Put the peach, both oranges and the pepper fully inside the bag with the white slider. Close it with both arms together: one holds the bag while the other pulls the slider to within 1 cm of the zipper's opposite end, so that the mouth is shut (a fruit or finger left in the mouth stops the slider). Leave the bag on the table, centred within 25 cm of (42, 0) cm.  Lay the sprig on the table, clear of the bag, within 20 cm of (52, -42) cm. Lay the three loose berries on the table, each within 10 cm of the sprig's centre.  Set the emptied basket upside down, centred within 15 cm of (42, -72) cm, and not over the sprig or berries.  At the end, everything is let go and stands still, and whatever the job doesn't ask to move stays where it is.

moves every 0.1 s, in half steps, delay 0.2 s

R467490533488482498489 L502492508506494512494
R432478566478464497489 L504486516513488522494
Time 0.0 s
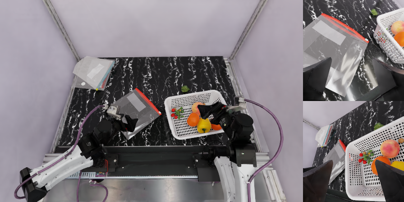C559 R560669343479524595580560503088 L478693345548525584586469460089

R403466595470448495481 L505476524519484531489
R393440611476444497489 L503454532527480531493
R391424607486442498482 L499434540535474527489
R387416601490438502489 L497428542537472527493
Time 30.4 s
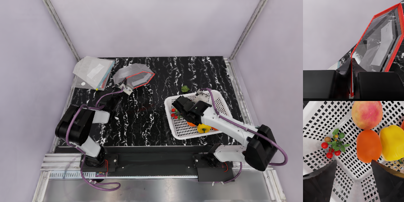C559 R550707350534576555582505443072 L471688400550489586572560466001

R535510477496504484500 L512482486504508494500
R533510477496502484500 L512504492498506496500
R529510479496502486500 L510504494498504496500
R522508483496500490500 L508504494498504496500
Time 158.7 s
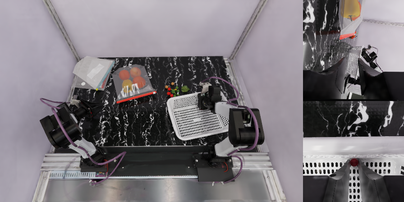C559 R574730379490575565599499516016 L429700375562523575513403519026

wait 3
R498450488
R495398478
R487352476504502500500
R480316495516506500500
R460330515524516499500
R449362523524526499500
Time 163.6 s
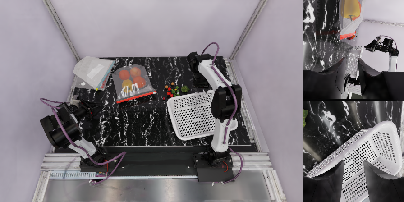C559 R578701383544589509587461471039 L429700375562523575513403519026

R602488413480436557500
R600494413486434560500
R600494419492434562500
R557494450499446550500
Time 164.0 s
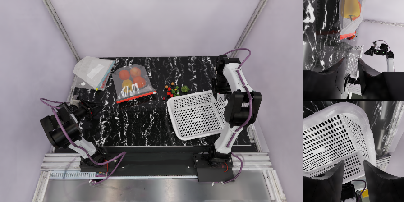C559 R600699367523597499597477493039 L429700375562523575513403519026

R515490478505458536500
R478488499507468526500
R462488507509476520500
R468488505508484518500
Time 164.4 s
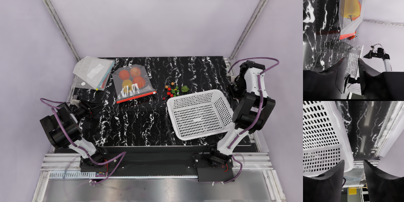C559 R612700360509600498599491510039 L429700375562523575513403519026

R474488505508490516500
R476488503508492514500
R482488502506496510500
R488490502506498506500
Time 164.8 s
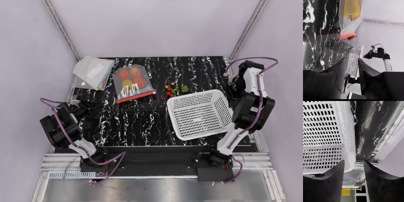C559 R610699360504600499599496516039 L429700375562523575513403519026

R494496502
hold
hold
hold
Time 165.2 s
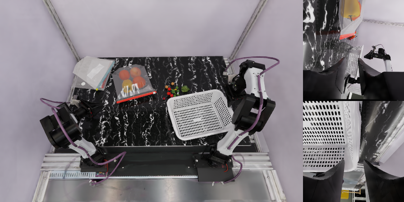C559 R609698360501600502599499517039 L429700375562523575513403519026

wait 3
R504526502
R504548504
R504548502
R506548510
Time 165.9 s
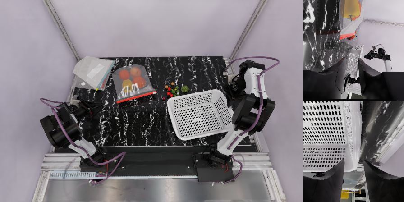C559 R608699360500600501599499517039 L429700375562523575513403519026

R508544516506502496500
R508548514
R506538512
R506532514
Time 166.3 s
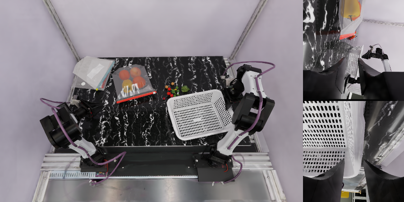C559 R608706359500600500599500517039 L429700375562523575513403519026

R508528516
R506530512
R506530510
R504532508
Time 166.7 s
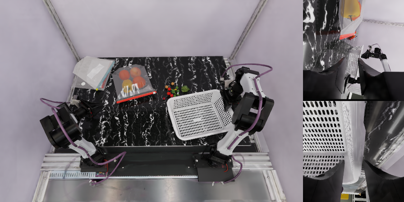C559 R608709359500600502599499517039 L429700375562523575513403519026

R504532508
R504530506
R506524508
R506520506
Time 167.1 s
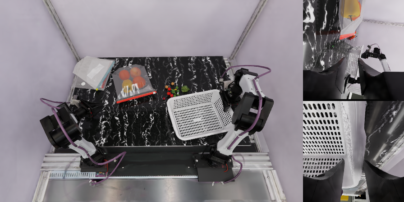C559 R608712360501600503598499517039 L429700375562523575513403519026

R506518506498502500490
R504518504496502500490
R504518504496502500481
R504516504496502500481
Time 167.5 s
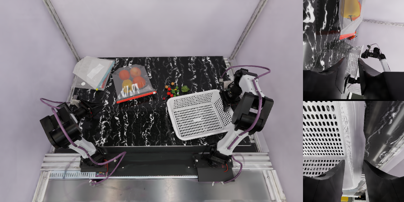C559 R608712360501600503598498517034 L429700375562523575513403519026

R504512504498502500482
R504506504500502498486
R504506504500500498491
R504506504500500498491
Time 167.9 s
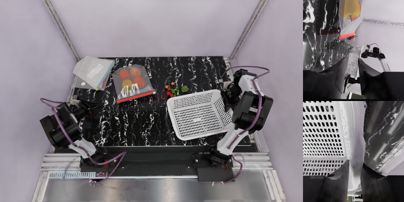C559 R608714360500600502599499517019 L429700375562523575513403519026

R504506504500500498491
R504506504
R504506504
R504506504
R504506504
R504506504
R504506504
R504506504
R504506504
R504506504
R504506504
R504506504
R504506504
R508460510504500482490
R512412516509498464490
R515368524513496450490
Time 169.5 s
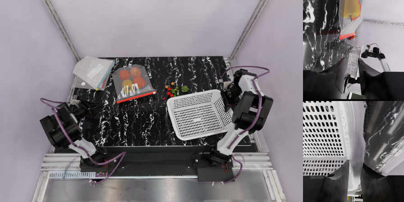C559 R608714360501600502599499517019 L429700375562523575513403519026

R525330525516496436490
R535318523520496429490
R541320523522496429490
R539330531522492431490
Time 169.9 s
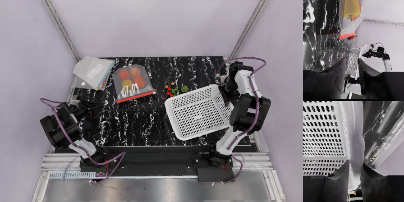C559 R606701365516599506596483522019 L429700375562523575513403519026

R537334541524486431490
R535340549528482433490
R534348555528478435490
R530360561528474437490
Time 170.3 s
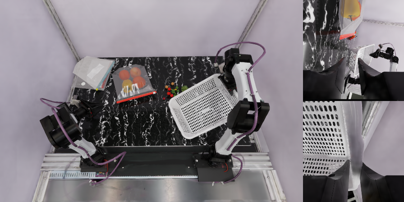C559 R607679372541589520585455528017 L429700375562523575513403519026

R528368565528470441490
R524378573532468443490
R520382579537464447490
R518382584543462447490
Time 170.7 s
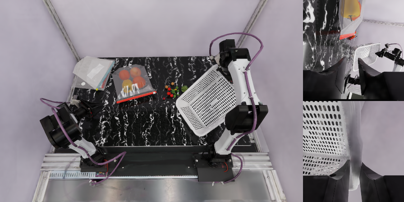C559 R607667379552579534571438535016 L429700375562523575513403519026

R514382584547458449490
R510390582549458455490
R504394582551458459490
R500398584553460465490
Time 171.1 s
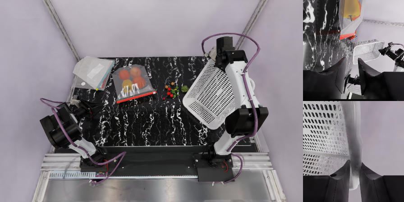C559 R608659391554562557547422541014 L429700375562523575513403519026

R492402584555458468489
R488400582559456472494
R486398580563456474494
R484398582569454476494
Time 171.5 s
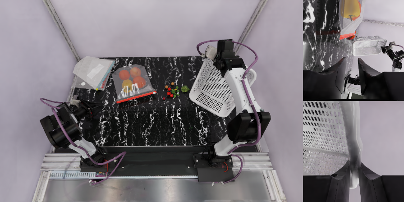C559 R607655402547547575529412537014 L429700375562523575513403519026

R484398580573454480490
R484398578578454482490
R480398575578454486490
R474398571580452488490
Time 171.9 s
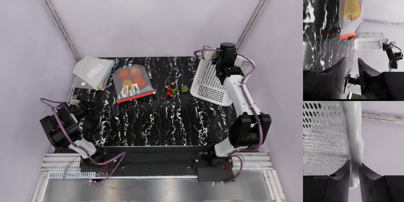C559 R605652413532527591513404524016 L429700375562523575513403519026

R470400567578452490490
R468402565578450490490
R466404559578450490490
R473408535564462492490
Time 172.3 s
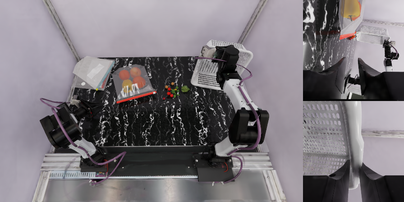C559 R604649424514503599506400502016 L429700375562523575513403519026

R478404511554474493489
R486392488544486495489
R493390480540492497494
R501394480538496497494
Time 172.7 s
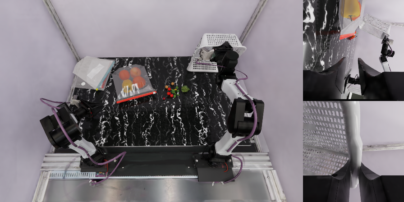C559 R601652432500492600506400492013 L429700375562523575513403519026

R503398480536498497494
R505402480536500497490
R505410480532502497490
R502420482528502497490
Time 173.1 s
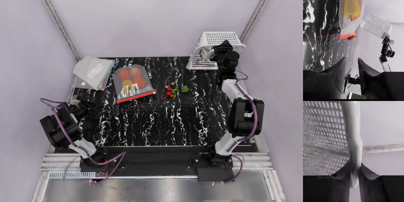C559 R600649432497487599506401487013 L429700375562523575513403519026

R500432484522500499490
R500446486516500500490
R500466492510500500490
R502484498
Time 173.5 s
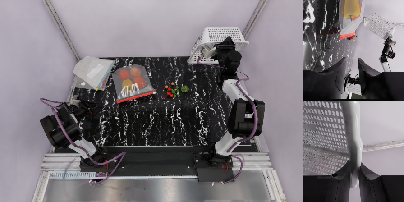C559 R600641430497477597505403478013 L429700375562523575513403519026

R502498504
R502506506
R502508506
R500512506
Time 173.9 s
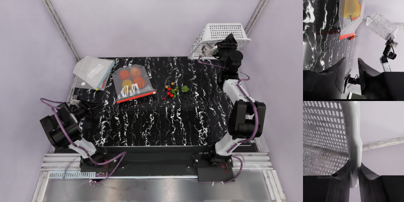C559 R600637429497474596505404474013 L429700375562523575513403519026

R500514506
R500516506
R500516506
R500516506
R500514506
R500514506
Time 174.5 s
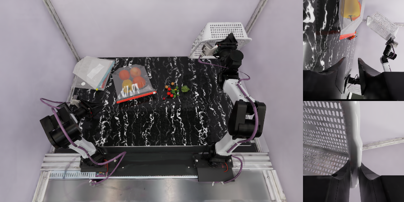C559 R600636429497473596505404474013 L429700375562523575513403519026

R500510504
R500508504
R500506504
R500506504
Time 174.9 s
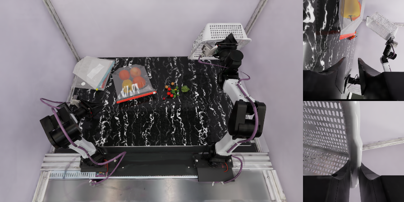C559 R600637430497475597505403475013 L429700375562523575513403519026

R500504502
hold
hold
hold
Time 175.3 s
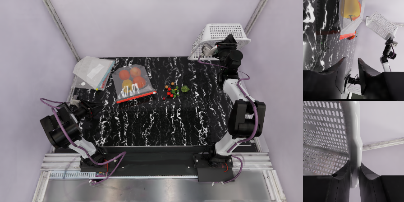C559 R600638430497476597505403476013 L429700375562523575513403519026

hold
R500530484508502498490
R499560468514504498490
R501584460518506498490
R501598458518506498490
R501578468518506496490
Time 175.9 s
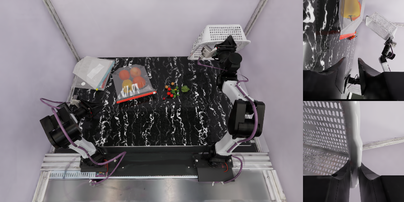C559 R600642428497473596505404473013 L429700375562523575513403519026

R501554472520506495490
R501536474518506496490
R501532476516506498490
R501522478514506498490
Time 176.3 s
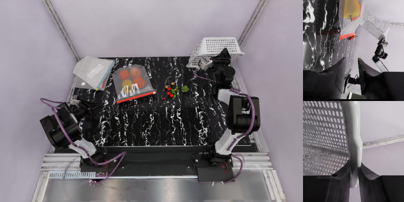C559 R600658426497471596505404472013 L429700375562523575513403519026

R502516482510504498490
R502510484506504498490
R500506484
R500510484
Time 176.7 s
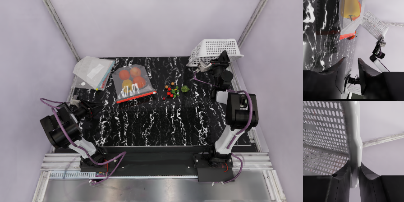C559 R600660426498466594504406466013 L429700375562523575513403519026

R500512486
R500512488
R500506492
R502500496
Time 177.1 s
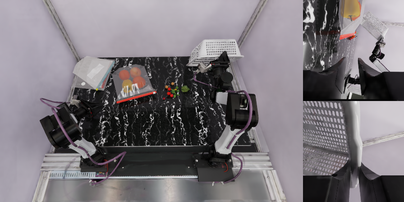C559 R600661424498465594504406466013 L429700375562523575513403519026

hold
hold
hold
hold
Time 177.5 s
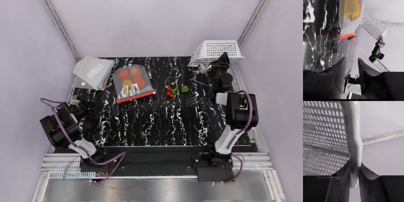C559 R601661424499465594503406465013 L429700375562523575513403519026

hold
R497514480490498500514
R497530462480496501500
R496544444472494501512
R496558442464492501500
R501578448460492501509
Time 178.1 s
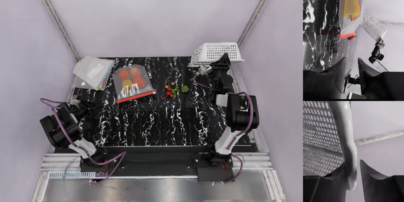C559 R601661420499466594502406466025 L429700375562523575513403519026

R503598452458494503509
R501612454458494503516
R499620452458494503509
R499620452460496503515
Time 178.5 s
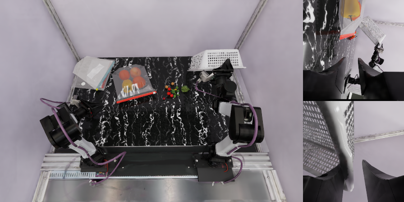C559 R601665408498474596502404474036 L429700375562523575513403519026

R499616452462496503509
R499614454466496503515
R499616456468496503509
R499614458470496503514
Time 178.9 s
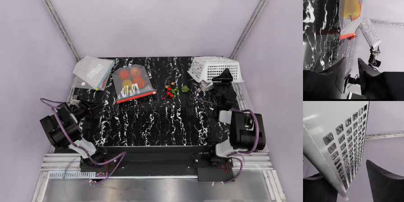C559 R601677399498485599502401485053 L429700375562523575513403519026

R499606460474496503508
R499602466476496503510
R499608470474496503505
R497606474474496503507
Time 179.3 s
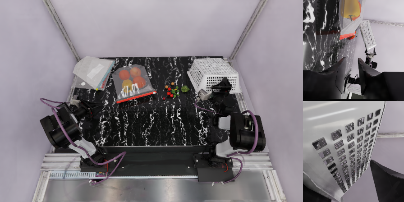C559 R601689392498494600502400494068 L429700375562523575513403519026

R495606476472496505500
R493612478468494505505
R493616480466494505500
R494622482460494505500
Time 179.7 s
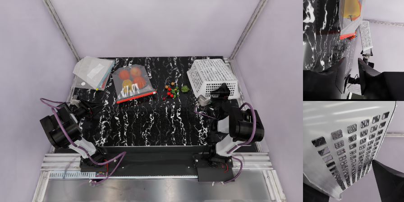C559 R602697389499497600501400497076 L429700375562523575513403519026

R494626482454494507500
R492630482446496507504
R491640480438496508500
R491646478430496508505
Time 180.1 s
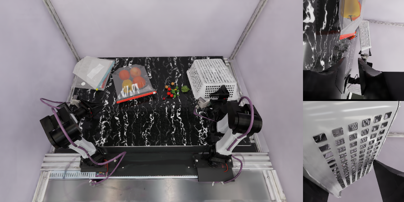C559 R602700388499498600500400498080 L429700375562523575513403519026

R493638476430496508500
R493632470430498510500
R493630466430498510500
R493620454436498510500
